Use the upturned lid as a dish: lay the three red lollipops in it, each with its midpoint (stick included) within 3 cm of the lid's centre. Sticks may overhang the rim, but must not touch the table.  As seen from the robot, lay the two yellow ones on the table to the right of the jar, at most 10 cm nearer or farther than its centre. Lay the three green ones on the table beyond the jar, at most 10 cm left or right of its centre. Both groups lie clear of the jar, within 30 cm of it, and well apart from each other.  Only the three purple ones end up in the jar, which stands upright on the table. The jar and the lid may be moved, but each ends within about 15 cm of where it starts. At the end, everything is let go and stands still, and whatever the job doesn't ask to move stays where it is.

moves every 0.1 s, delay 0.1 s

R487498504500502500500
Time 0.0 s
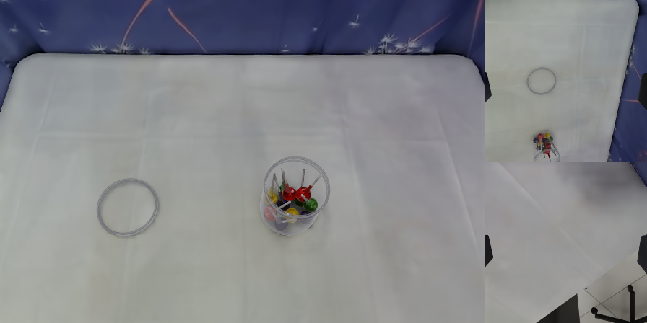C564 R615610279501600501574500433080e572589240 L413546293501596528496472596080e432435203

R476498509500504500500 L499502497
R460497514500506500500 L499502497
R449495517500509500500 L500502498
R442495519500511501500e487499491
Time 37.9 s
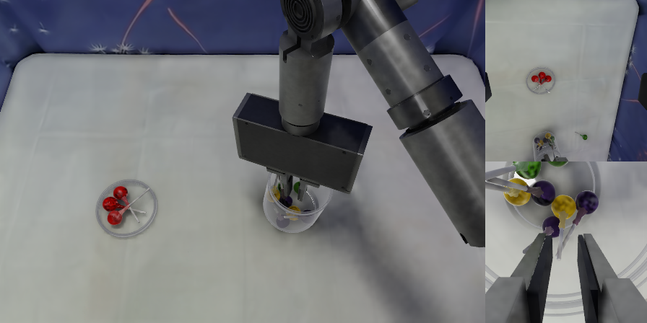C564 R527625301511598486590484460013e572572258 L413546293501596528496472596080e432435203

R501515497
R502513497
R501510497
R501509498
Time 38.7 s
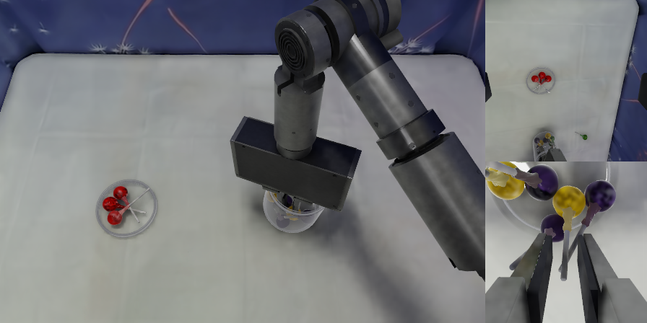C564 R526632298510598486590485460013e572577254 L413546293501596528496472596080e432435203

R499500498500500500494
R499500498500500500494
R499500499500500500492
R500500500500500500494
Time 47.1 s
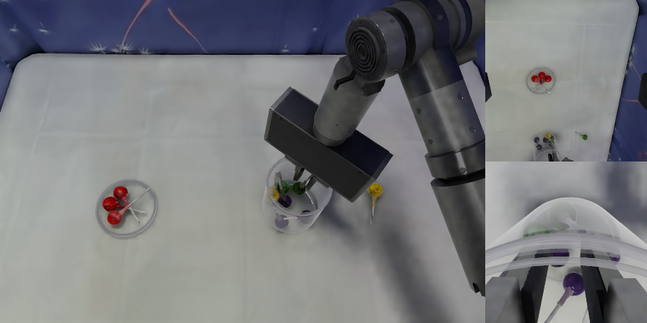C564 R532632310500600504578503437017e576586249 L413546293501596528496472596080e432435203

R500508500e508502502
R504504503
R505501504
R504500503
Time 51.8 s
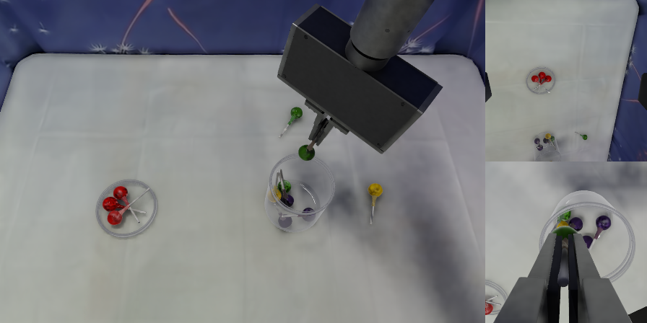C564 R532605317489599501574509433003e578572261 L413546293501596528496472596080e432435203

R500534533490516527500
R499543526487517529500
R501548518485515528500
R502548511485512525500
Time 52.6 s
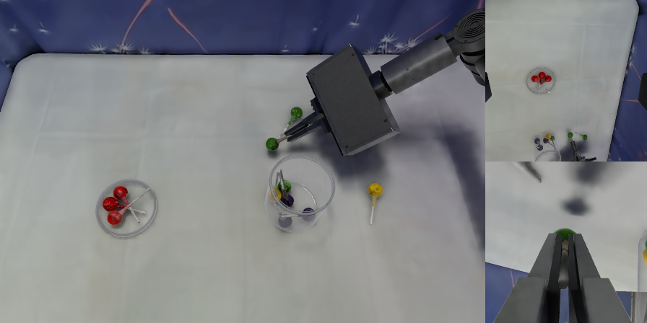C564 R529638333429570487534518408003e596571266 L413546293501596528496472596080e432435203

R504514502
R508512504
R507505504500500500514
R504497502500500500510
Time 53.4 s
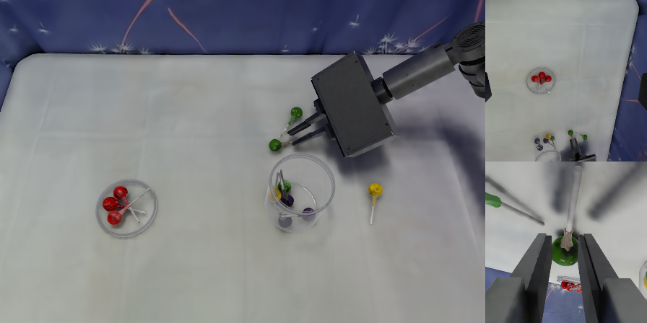C564 R531641336429569489533519408014e600565269 L413546293501596528496472596080e432435203

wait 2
R500491498501499499500
R501481497503498499500
R499476494512489495526
R499473491520480490526
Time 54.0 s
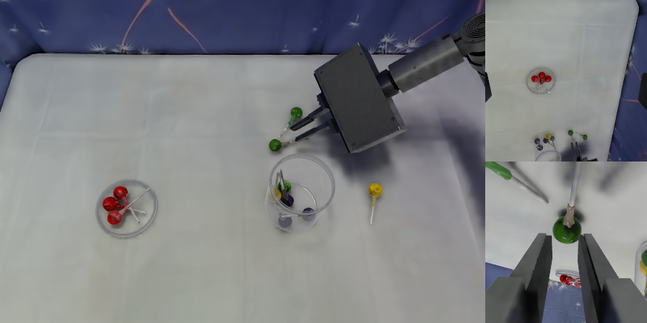C564 R532635334432572488541524412031e596572265 L413546293501596528496472596080e432435203

R497472491522476489508
R497476490520475489500
R497477490519474489500
R497479488518473489500
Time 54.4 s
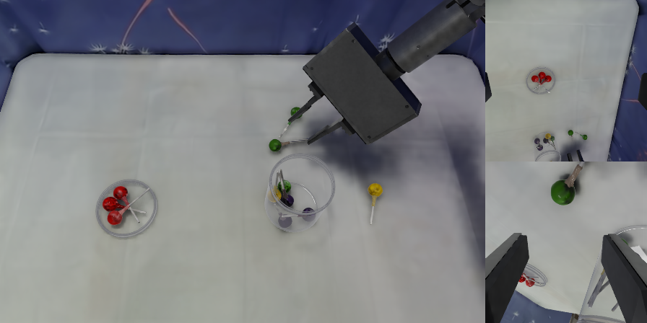C564 R531624329448585490574539446040e589575262 L413546293501596528496472596080e432435203

R497481487517473488500
R497482487515472488500e483497498
R496483485513471488500e483494499
R493482483512471489500
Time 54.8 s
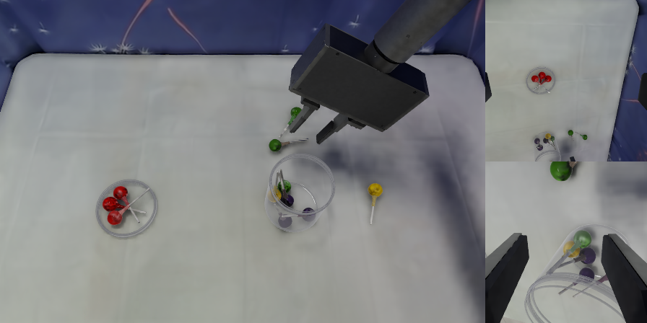C564 R531616323468594493595532492040e584575261 L413546293501596528496472596080e432435203

R495485482510470488500
R496486480509470487500
R495488477507469487500
R494489474506468487500
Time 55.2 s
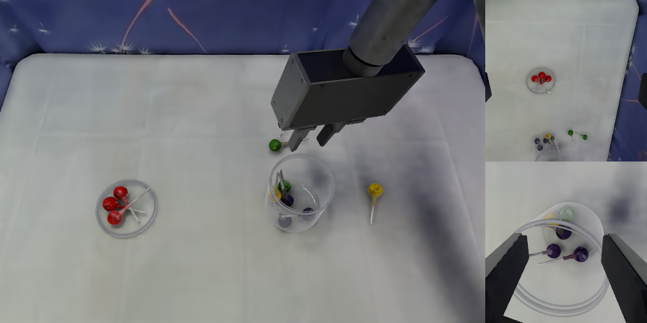C564 R530611314489599496591512541040e579573261 L413546293501596528496472596080e432435203

R495492476504474490500
R495496477502480492500
R497499487501489495500e491503495
R498500497e494502496
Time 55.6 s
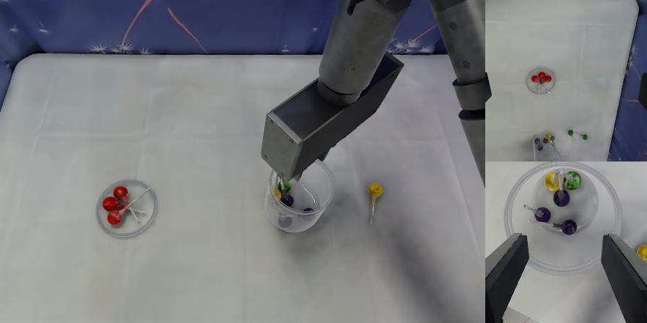C564 R529608305502600499575499567040e576573260 L413546293501596528496472596080e432435203

R498500498
hold
hold
R497510505499500499477
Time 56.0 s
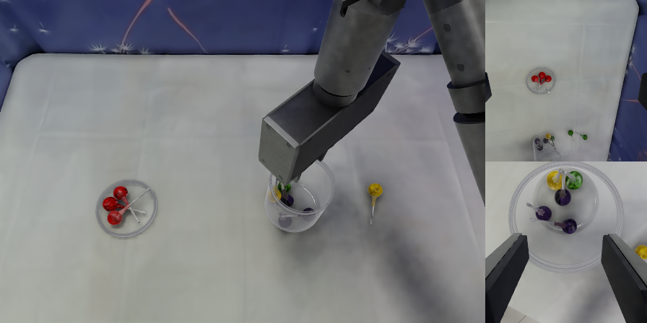C564 R528608305502600499575499566040e575572259 L413546293501596528496472596080e432435203

R493521510498500497477
R494524507497500497492
R497521502
R499518500
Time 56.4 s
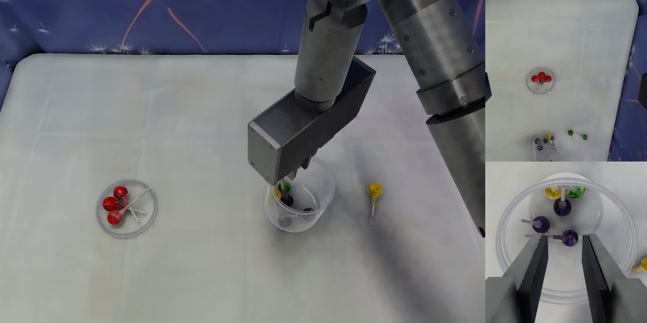C564 R526617308505600496575499566018e573572259 L413546293501596528496472596080e432435203

R499517499
R500517499
R500516499
R501516499
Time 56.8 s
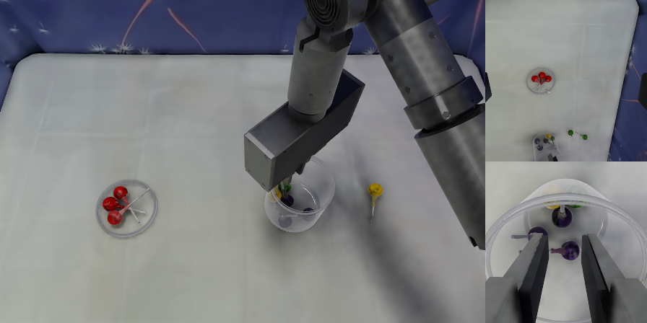C564 R526623308505600496575499566018e573574257 L413546293501596528496472596080e432435203

R501516499
R501516499
R501516498
R501515498
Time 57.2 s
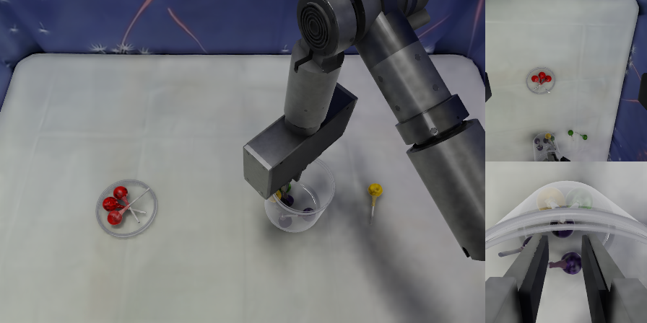C564 R526630308505600496575499567018e574577256 L413546293501596528496472596080e432435203

R501514498
R501511499
R501508499
R501504499
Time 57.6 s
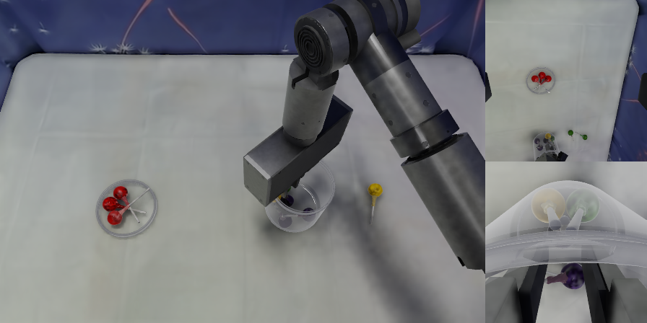C564 R526634308505600496575499567018e574579254 L413546293501596528496472596080e432435203

hold
hold
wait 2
R497500502
R494500504
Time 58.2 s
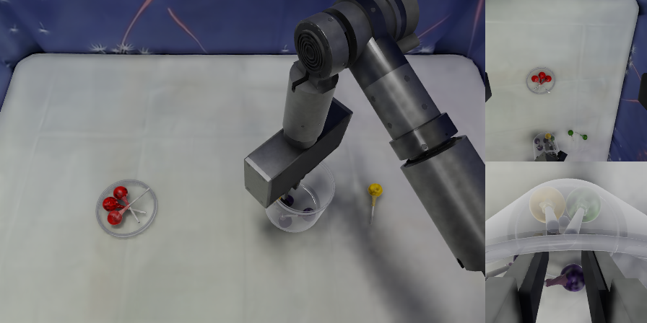C564 R526636308505600495575499566018e574579254 L413546293501596528496472596080e432435203

R495500504500500499493
R497499502500499500493
R499499501500499500486
R500499501500500500488
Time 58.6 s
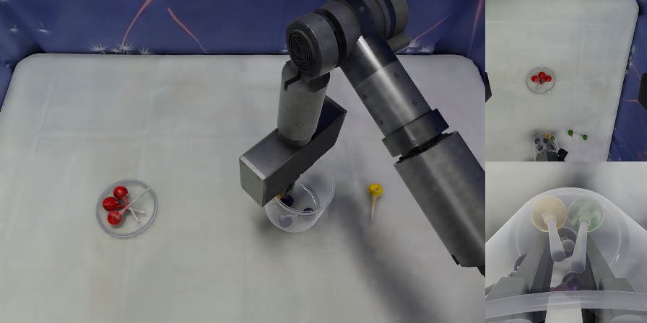C564 R525636308506600495574499567007e573577255 L413546293501596528496472596080e432435203

hold
hold
hold
hold
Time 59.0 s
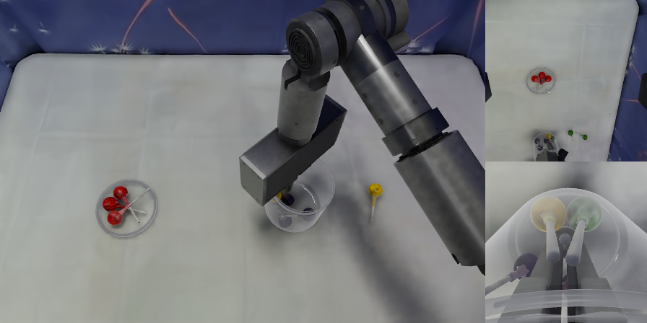C564 R525636308506600495574499567002e573577255 L413546293501596528496472596080e432435203

hold
R501500501500505500506
R502500502500510500500
R504500502500512500500
R505500502500513500500
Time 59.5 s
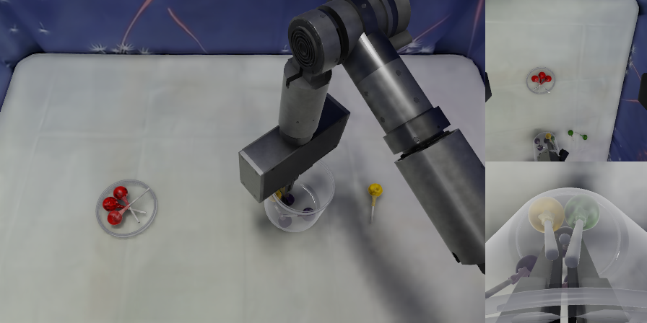C564 R526636309505600495582499557002e573577255 L413546293501596528496472596080e432435203

R504500502500513500500
R504501502500512500500
R503500501500509500500
R503500501500507500500
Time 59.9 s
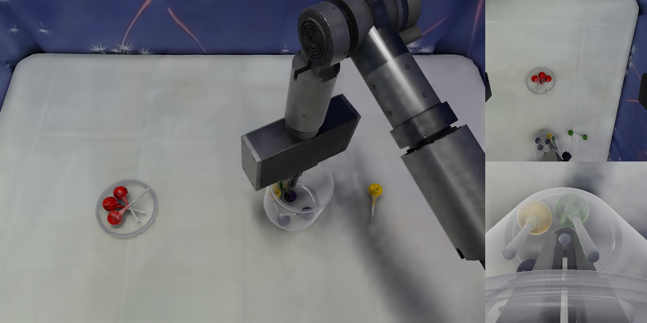C564 R527635311504600495591498542002e573577255 L413546293501596528496472596080e432435203

R501500500500504500500
hold
hold
hold
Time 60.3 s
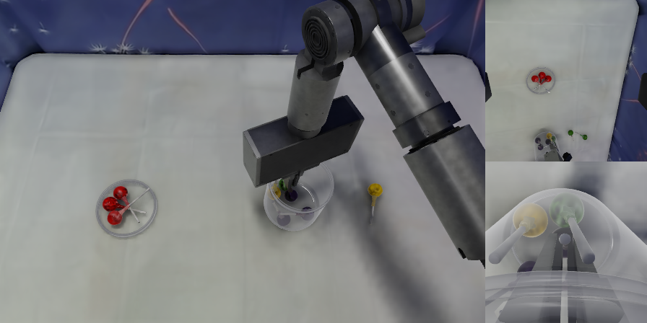C564 R527635311504600495592498539002e573578255 L413546293501596528496472596080e432435203

R501500496499502500507
R502499492499504500500
R501499492500511500500
R500499493500518500500
R502500496500526501500
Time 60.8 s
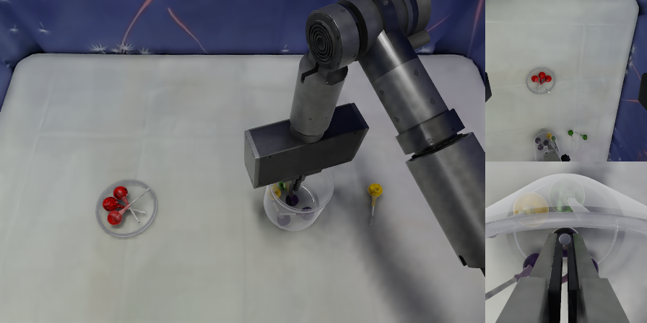C564 R528634308503600494597498522002e574580253 L413546293501596528496472596080e432435203

R503500499500532501500
R506501500500533500500
R508501501500533500500
R509501500500531501500
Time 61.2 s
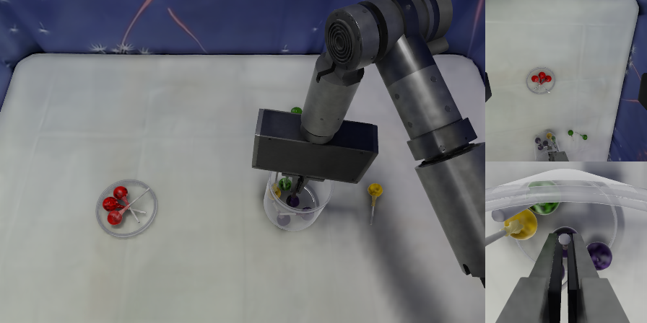C564 R531634308499600494596499472002e574582251 L413546293501596528496472596080e432435203

R509502500500531501500
R508503499499525500500
R505503498499519500500
R502501499500510500514
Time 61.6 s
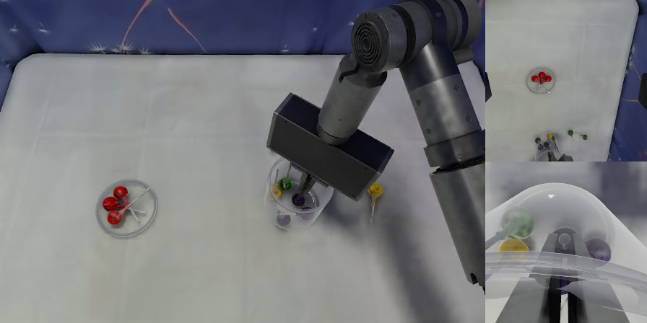C564 R534635308497600495577499437002e574585248 L413546293501596528496472596080e432435203

R500501499500502500509
hold
hold
hold
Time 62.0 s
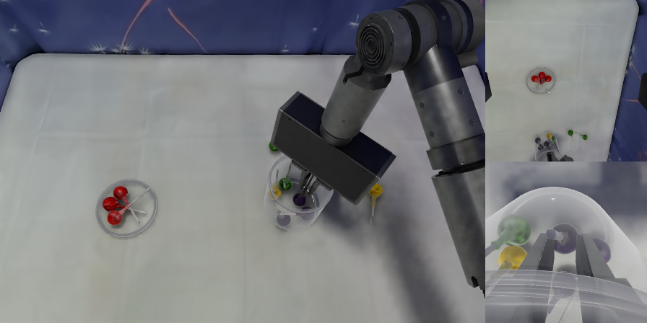C564 R534635308496600495576499435012e574585248 L413546293501596528496472596080e432435203

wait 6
R500489500
R500479501
R499469501
R499458502
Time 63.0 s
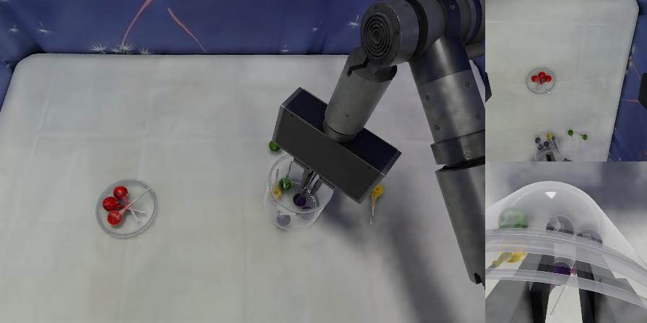C564 R535628307497600493576498435012e574583250 L413546293501596528496472596080e432435203

R498460503502492501500
R497465503503484501500
R497476501503475500528
R496484500504466500528e509493510
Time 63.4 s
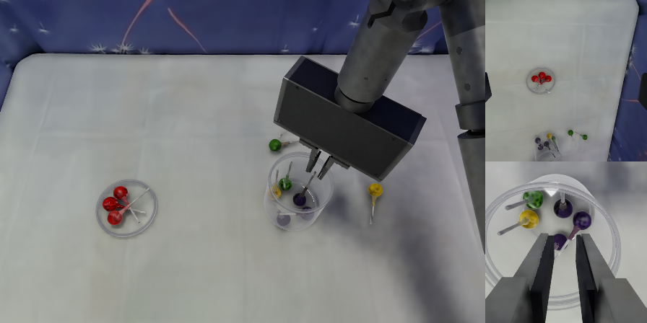C564 R533614307497600495590501456029e574578254 L413546293501596528496472596080e432435203

R495489499504464499510e509495509
R496491499504465498500
R494490498503466499500
R492490497503466499500
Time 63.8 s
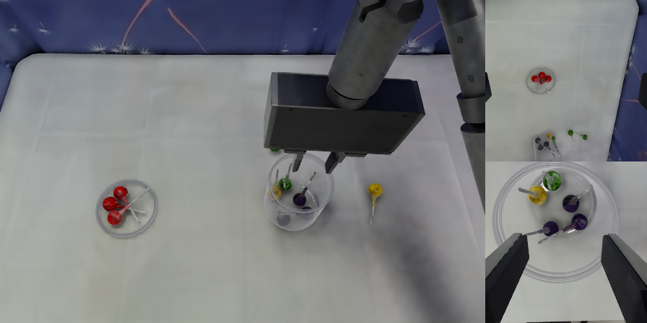C564 R530610306499600499600501510040e576576257 L413546293501596528496472596080e432435203

R495494499502481499500
R499498501501496499500
hold
hold
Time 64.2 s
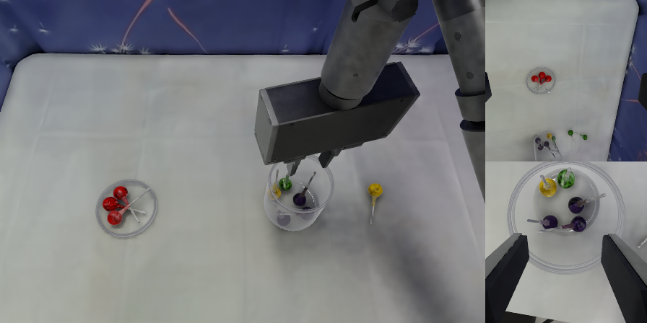C564 R529608306500600501596500526040e576575258 L413546293501596528496472596080e432435203

hold
R499509507501500501473
R498519515501500502473
R499523511500501501490
R500523505500501501500
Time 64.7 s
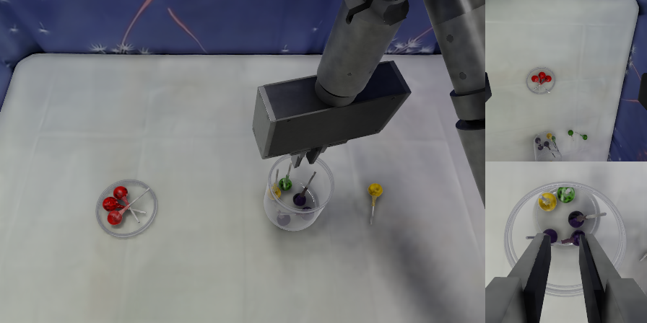C564 R528612310498600502596501526015e577575258 L413546293501596528496472596080e432435203

R500521502
R500518501
R499516501
R500516502
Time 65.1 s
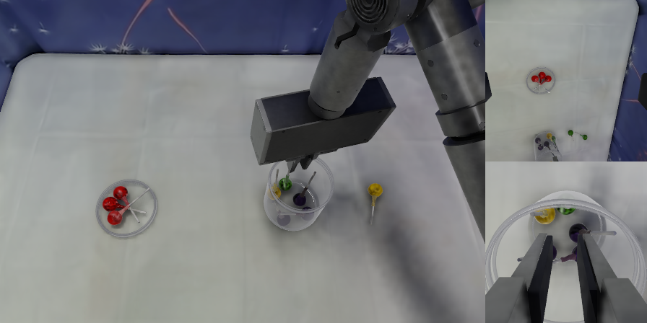C564 R528620311497600502597502526013e577578256 L413546293501596528496472596080e432435203

R500516501
R500516499
R500516499
R500516500
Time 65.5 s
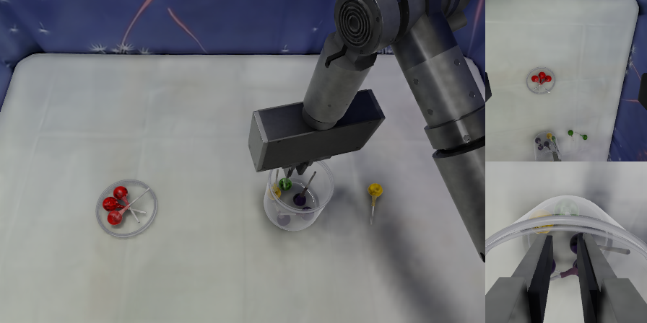C564 R527628312497600502597502526013e578581255 L413546293501596528496472596080e432435203

R500515500
R500513499
R500510499
R500508500
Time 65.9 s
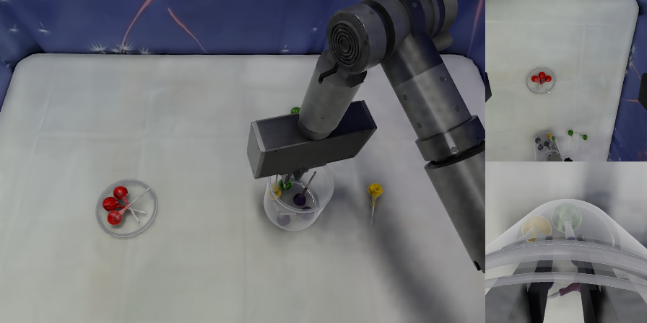C564 R527633312497600502597502526013e578582253 L413546293501596528496472596080e432435203

R499504502
R499502504
R499500504
R499500502
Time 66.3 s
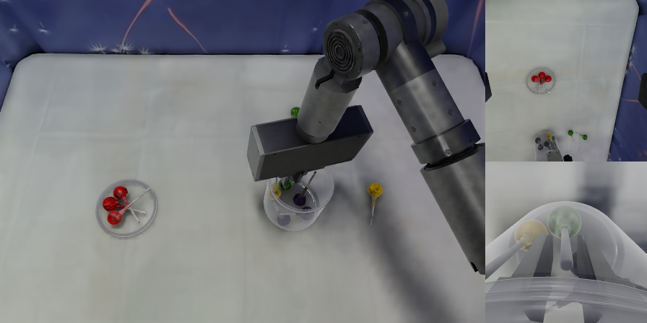C564 R527635312497600501597502525013e578582253 L413546293501596528496472596080e432435203

R499500502500500500495
R500500502500500500495
R500499501500499500491
R499499500500499500493
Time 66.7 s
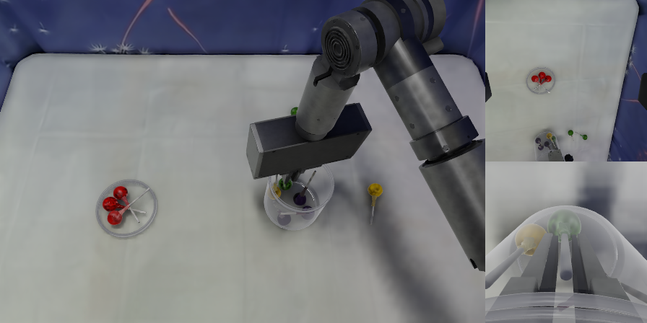C564 R527635313497600502597502526002e578582254 L413546293501596528496472596080e432435203

hold
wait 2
R502500492
R504499485
R502500491
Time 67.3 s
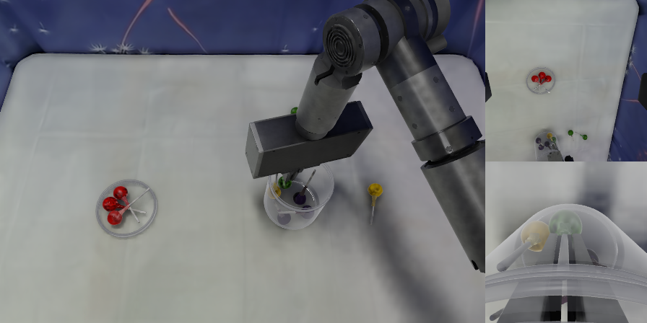C564 R527634311497600502596502527002e578582253 L413546293501596528496472596080e432435203

R501503497
R500501499500501500514
R500501500500501500508
R498501507
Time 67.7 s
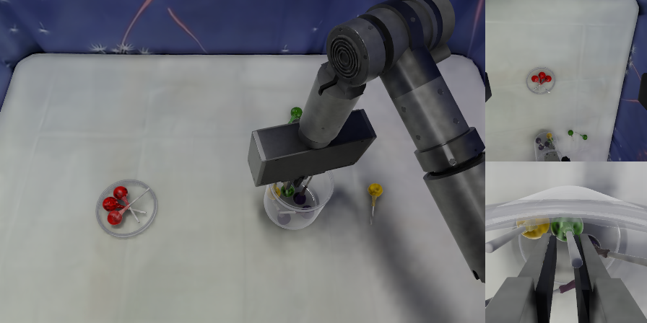C564 R528634310497600502597502526010e579584252 L413546293501596528496472596080e432435203

R497500514
R498499510
R499498503
R500500500500500500491
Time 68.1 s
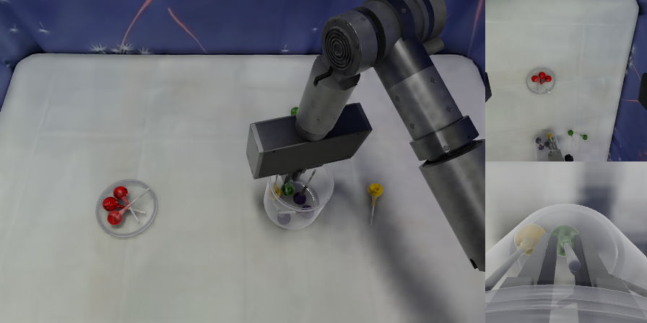C564 R527635313498600502597502526009e578582254 L413546293501596528496472596080e432435203

R500500500500500500491
hold
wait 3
R500492499500500500506
R500483498
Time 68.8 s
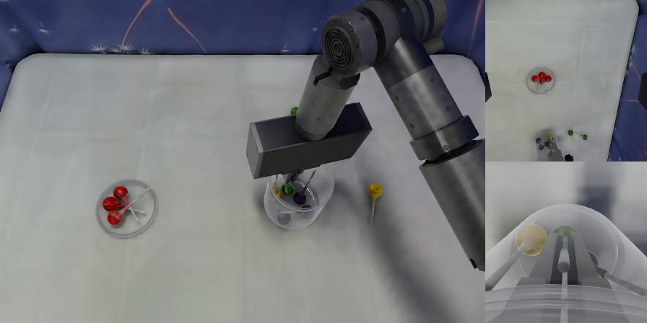C564 R527634313498600502597502526002e578581254 L413546293501596528496472596080e432435203

R500470499
R499460498
R499454499
R499450500
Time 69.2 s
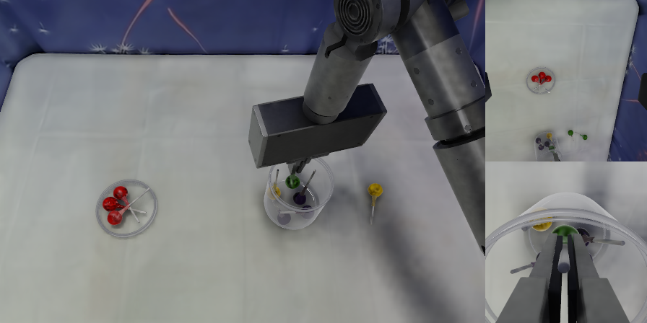C564 R528619312498600501597502525002e577576257 L413546293501596528496472596080e432435203

R499455502
R499462503
R500479502
R499493501e495499498
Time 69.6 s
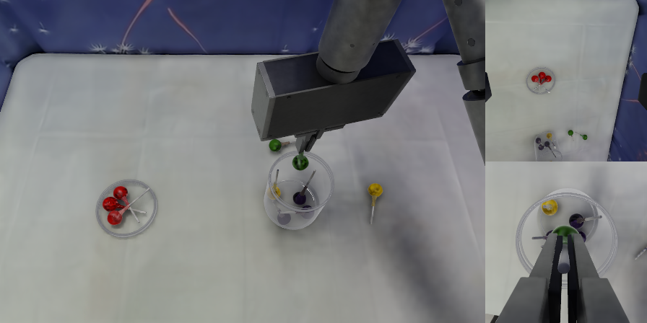C564 R527604313498600503597502526002e575570261 L413546293501596528496472596080e432435203

Re495502497
hold
hold
hold
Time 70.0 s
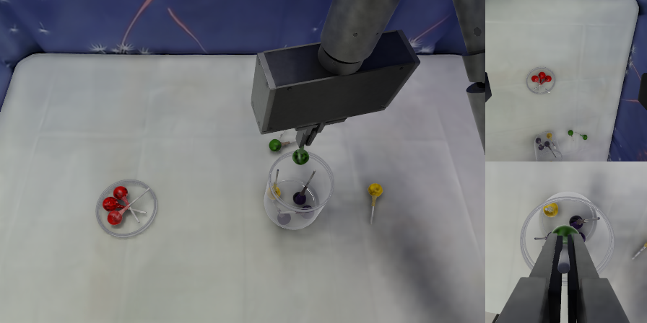C564 R527603313497600503597502525002e575569261 L413546293501596528496472596080e432435203

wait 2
R496503514502494506509
R493505527504488511500
R493512535507482517500
R491517540510476522500
R495524536512476523500
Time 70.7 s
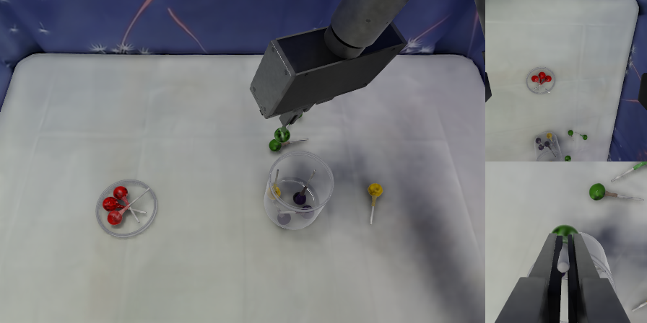C564 R521607327470595508581521555003e581573261 L413546293501596528496472596080e432435203

R496527532514478523500
R496530529517479523500
R497533526519480522500e515522486
R497539525520482521500e509517488
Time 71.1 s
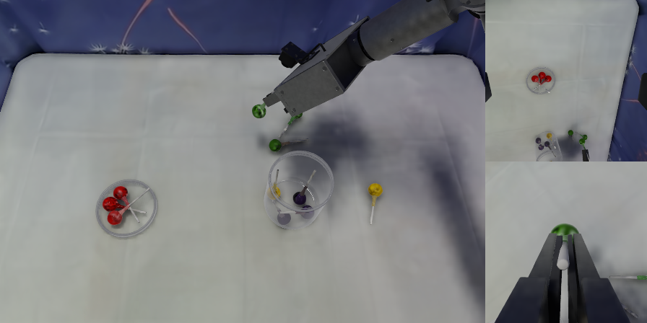C564 R517617340435575514546524586003e591581259 L413546293501596528496472596080e432435203

R495540523521483521500
R496539518517488517500
R498536513512493512500
R499528506506497506500
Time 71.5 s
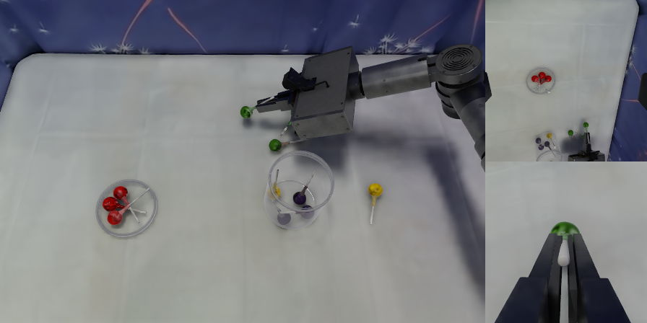C564 R514635348415550515522508597003e594581259 L413546293501596528496472596080e432435203

R499520500
R504514499
R509510498e508490507
R507507498499500500514e506493505
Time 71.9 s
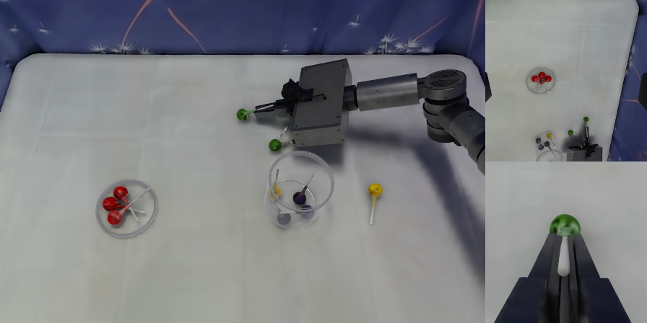C564 R516640349414549515521506597003e595574264 L413546293501596528496472596080e432435203

R501498501499501503511
hold
Re497503499
Re497504498
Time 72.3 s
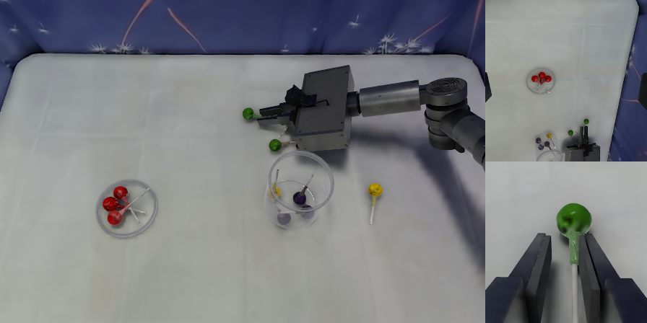C564 R517642349413547516523509597015e597572265 L413546293501596528496472596080e432435203

R501504498
hold
hold
hold
